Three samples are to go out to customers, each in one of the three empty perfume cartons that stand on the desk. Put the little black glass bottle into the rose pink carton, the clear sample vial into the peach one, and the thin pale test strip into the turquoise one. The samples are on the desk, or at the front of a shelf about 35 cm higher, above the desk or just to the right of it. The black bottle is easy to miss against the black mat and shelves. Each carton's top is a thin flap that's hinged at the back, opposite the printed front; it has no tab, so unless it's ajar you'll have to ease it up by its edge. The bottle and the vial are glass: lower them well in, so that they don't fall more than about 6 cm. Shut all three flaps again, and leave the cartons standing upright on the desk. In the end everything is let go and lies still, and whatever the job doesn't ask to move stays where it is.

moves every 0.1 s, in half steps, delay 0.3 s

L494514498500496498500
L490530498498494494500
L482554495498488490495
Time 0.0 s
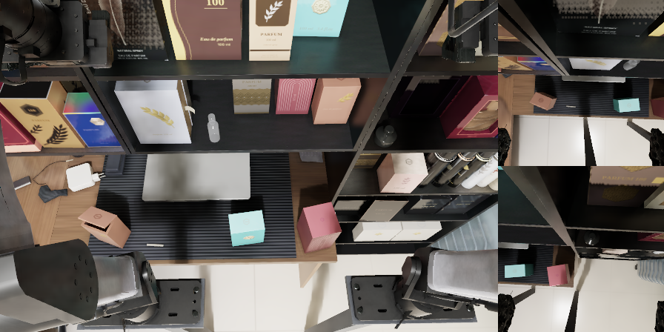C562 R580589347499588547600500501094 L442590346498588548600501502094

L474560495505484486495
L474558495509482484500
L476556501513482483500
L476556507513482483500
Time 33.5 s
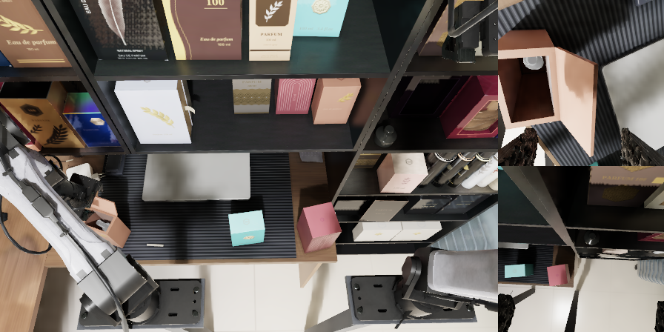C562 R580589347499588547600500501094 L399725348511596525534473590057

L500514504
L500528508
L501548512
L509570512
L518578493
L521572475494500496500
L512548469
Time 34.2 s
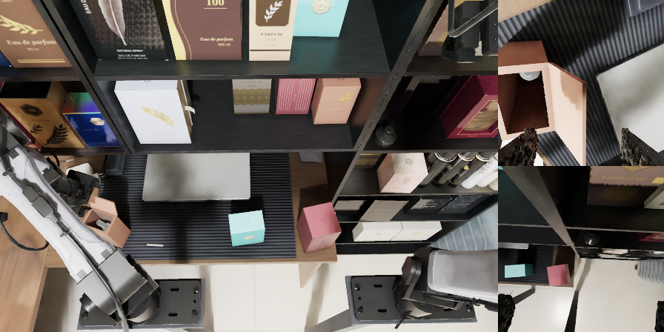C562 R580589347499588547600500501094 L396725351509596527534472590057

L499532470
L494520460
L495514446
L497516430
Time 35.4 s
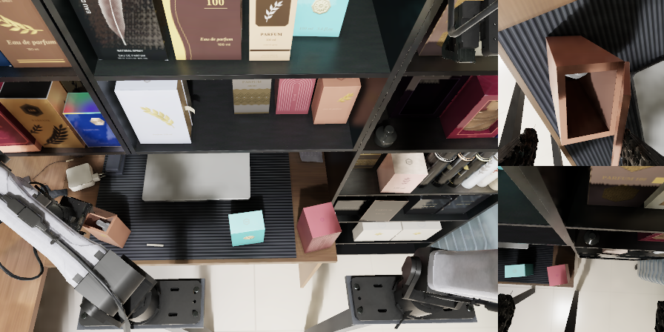C562 R580589347499588547600500501094 L392733336511596525533473590057

L515552487
L515550487
L515548487
L515548487
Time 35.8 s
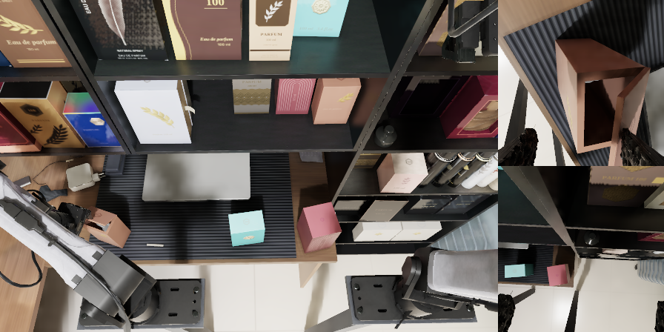C562 R580589347499588547600500501094 L391736333510596525533473590057

L517548489
L517542489
L517536489
L517532489
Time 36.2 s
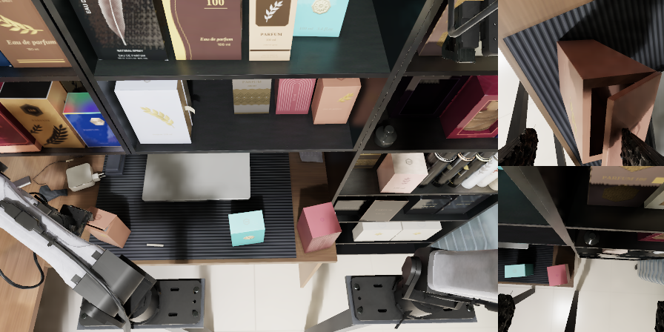C562 R580589347499588547600500501094 L391738333510596525534473590057

L517532489
L517532489
L517532489
L517528489
L512516493
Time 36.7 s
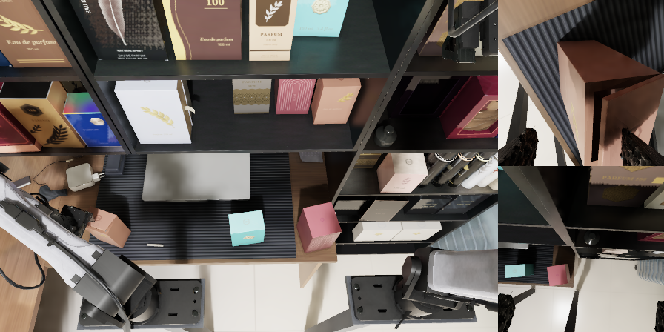C562 R580589347499588547600500501094 L391740333510596525534473590057

L504506498
L504504498
L504504498
L504504498
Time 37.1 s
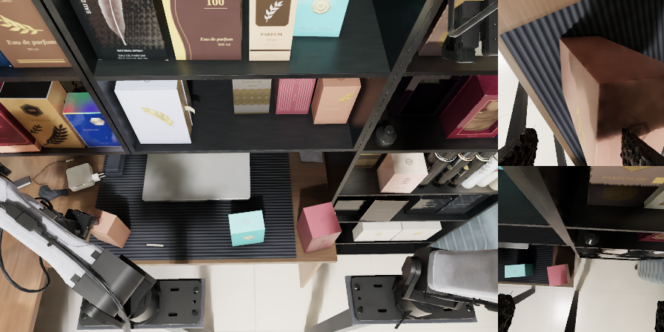C562 R580589347499588547600500501094 L392743332511596525534473590057

L504504498
L504504498
L504504498
L504490496
L502476496
L510456492498504502500
L516436493500510506500
L528434497499524514500
L527442511503536524500
L525458521504546532500
L533466524506550534500
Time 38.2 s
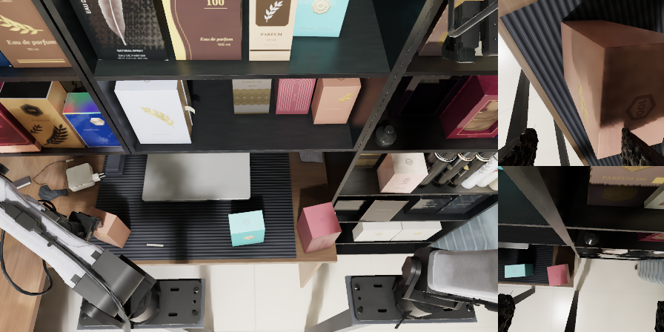C562 R580589347499588547600500501094 L397741328514596523535473590057

L533468522506552536500
L527466521506550538500
L523466527508552538500
L521466531510552541500
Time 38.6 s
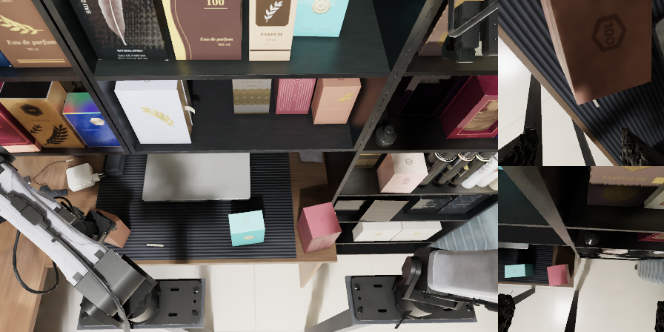C562 R580589347499588547600500501094 L406738328512597522552475581057

L522466533512552541500
L527466529510550539500
L531470528510550539500
L533472526510548537500
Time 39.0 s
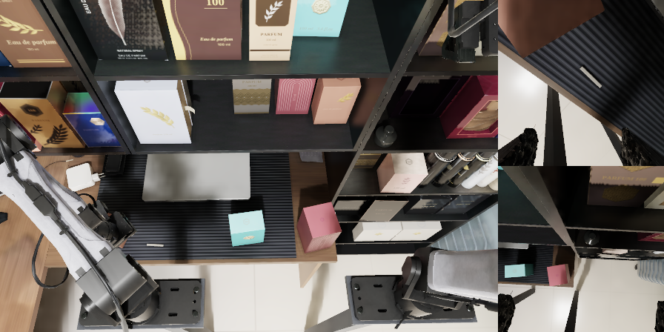C562 R580589347499588547600500501094 L418737326507598520577482562057

L537476520508548536500
L543480512506546534500
L548484506504546532500
L550484504504546532500
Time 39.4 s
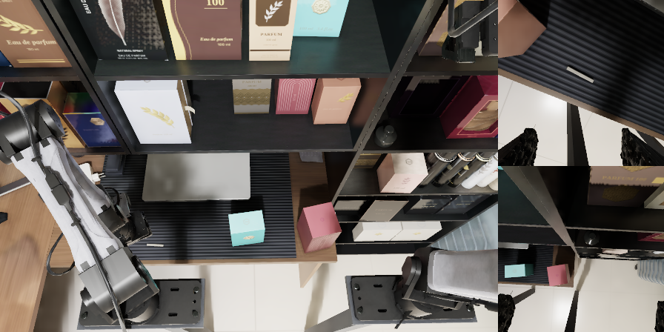C562 R580589347499588547600500501094 L426735328500597522591491541057

L548482506506546532500
L548480506506544532500
L548480506506544532496
L548480506508542532500
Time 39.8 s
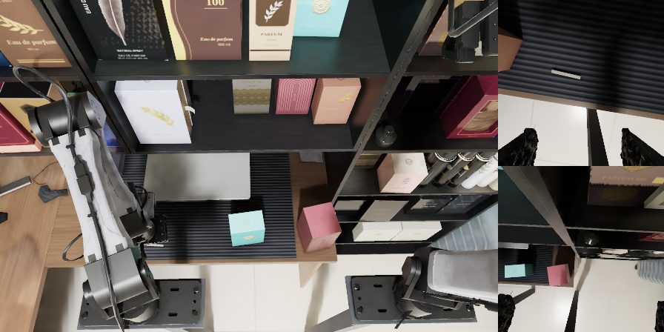C562 R580589347499588547600500501094 L436734329495597525599502515057

L548480506508542532500
L548478504507540530500
L548476504507540530500
L548478502507540530500
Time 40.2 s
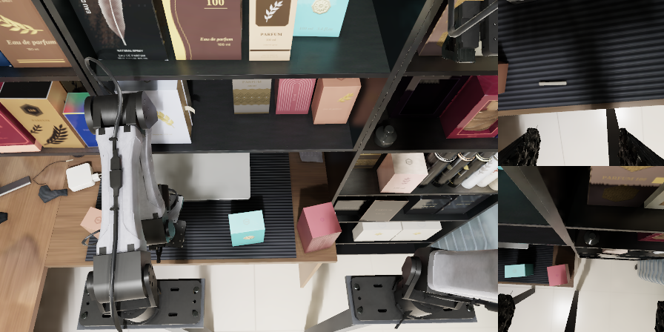C562 R580589347499588547600500501094 L448734329490595529597516484054

L548478500507540530500
L546480498507540530500
L544480498506538532500
L546482500504538532500
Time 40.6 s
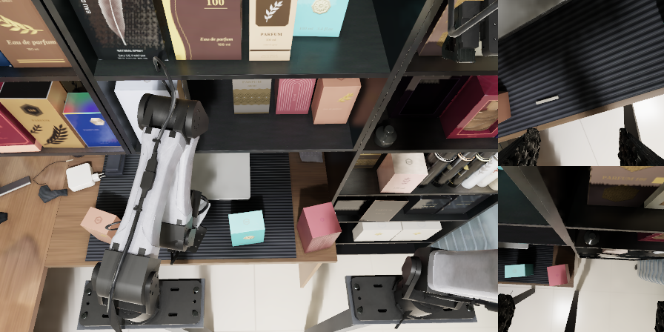C562 R580589347499588547600500501094 L459733330487593534587527459054

L548482504504540532500
L550480510506540532500
L553476517509540530500
L559472521509542530500
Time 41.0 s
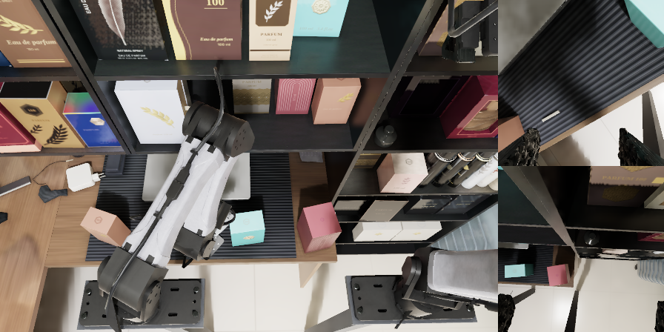C562 R580589347499588547600500501094 L469733328486591539570537439054

L563472521509542528500
L563472519509542530500
L561472515509544530500
L559470513508544532500
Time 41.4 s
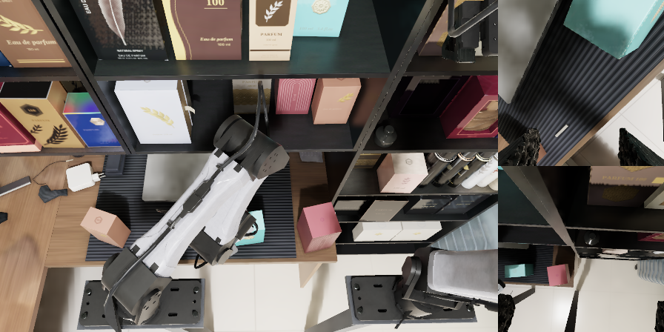C562 R580589347499588547600500501094 L479733328485589543549545425054

L557472515509542528495
L555474519509536524495
L541474520509524518500
L531480522512514511500
